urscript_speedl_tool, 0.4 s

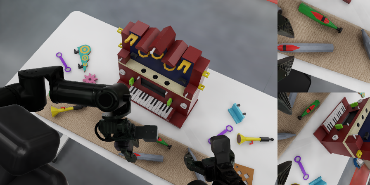R 219 1036 358, -12 70 70, 99 0 17, 96. L -12 1144 381, 26 97 -2, -11 1 -99, 43. Camera 1204, 0 87 49, 100 0 0

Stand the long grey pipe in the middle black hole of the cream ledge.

speedl(in_tool([0.000, 0.000, 0.000, 0.00, 0.00, 0.00]), a=5) # right
rq_move(0) # right
speedl(in_tool([0.006, 0.007, 0.079, 0.00, 0.00, 0.00]), a=5) # left
rq_move(143) # left
